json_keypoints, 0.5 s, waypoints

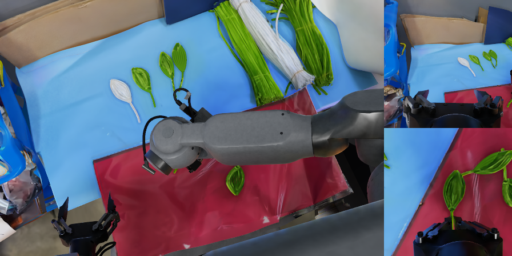R 334 -30 24, 6 -6 -100, -84 -54 -2, 4. L 286 194 162, 79 -15 -59, -15 -99 4, 88. Camera 123 14 1188, 23 -7 -97, -28 -96 0
{"right": {"points": [326.4, -23.0, 143.8, 344.1, -23.7, 24.5, 323.6, -36.8, 24.0]}, "left": {"points": [191.4, 212.0, 233.6, 278.3, 141.2, 164.7, 294.5, 247.7, 160.1]}}

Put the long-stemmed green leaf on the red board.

{"right": {"points": [328.7, -23.3, 159.4, 353.6, -20.0, 40.4, 320.5, -41.2, 39.4]}}
